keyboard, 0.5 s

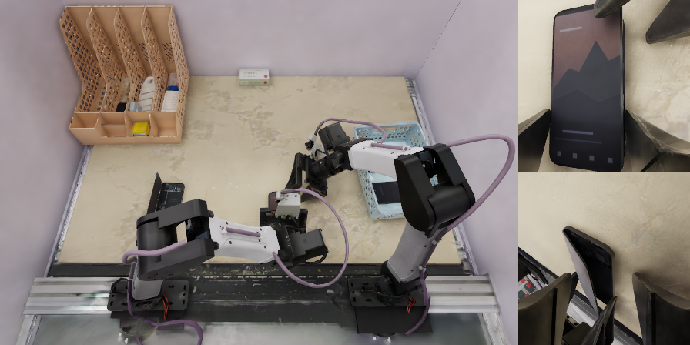R 111 828 387, -62 79 2, 78 62 -7, 61. L 67 840 298, 1 59 80, 100 0 -1, 70. Camera 859, 0 88 48, 100 -1 0

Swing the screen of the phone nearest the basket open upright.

R> f1 x1 L> x41
